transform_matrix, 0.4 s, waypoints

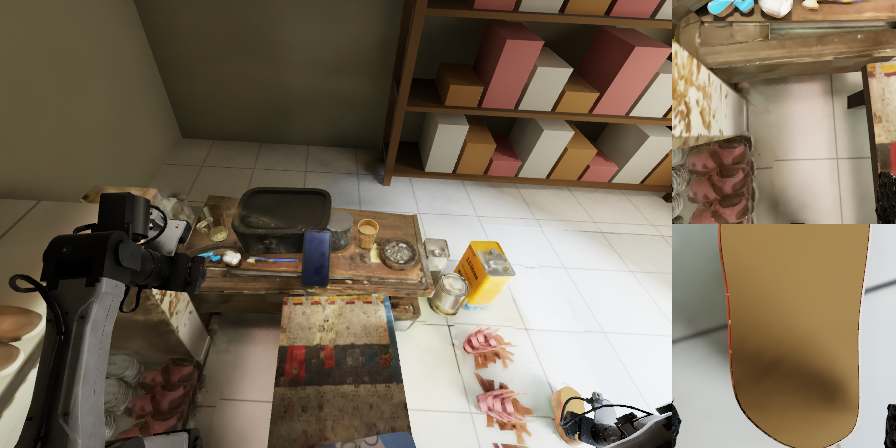R 183 -676 79, 32 -5 -95, -27 -96 -3, 94. L 279 373 592, 49 1 -87, -2 -100 -2, 94. Camera -65 56 1132, 69 2 -72, 7 -100 4
right matrix: 0.910 -0.267 0.318 0.183 -0.263 -0.963 -0.055 -0.676 0.321 -0.034 -0.947 0.079; gripper: 0.094
left matrix: 0.874 -0.016 0.485 0.279 -0.025 -1.000 0.011 0.373 0.485 -0.022 -0.874 0.592; gripper: 0.094

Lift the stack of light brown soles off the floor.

right matrix: 0.915 -0.247 0.320 0.192 -0.239 -0.969 -0.065 -0.682 0.326 -0.017 -0.945 0.010
